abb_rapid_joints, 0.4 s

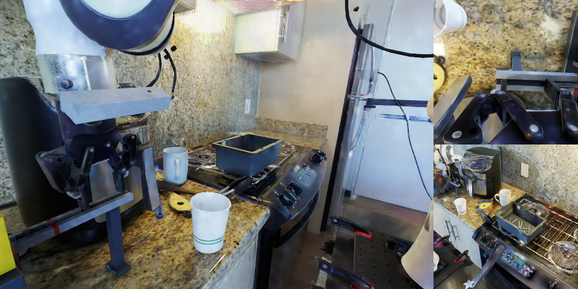R joints 24 27 13 -98 -11 121 41, 542 368 137, 1 -7 -100, 0 100 -7, 56. Camera 205 535 319, 53 -81 -25, -83 -55 3
MoveAbsJ [23.6,26.7,13.4,-97.8,-11.3,120.9,40.7], vmax, fine, tool0;
g_MoveTo 55.9;

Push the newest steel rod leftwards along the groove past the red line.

MoveAbsJ [25.6,29.8,13.6,-93.7,-11.3,119.1,42.9], vmax, fine, tool0;
g_MoveTo 55.7;
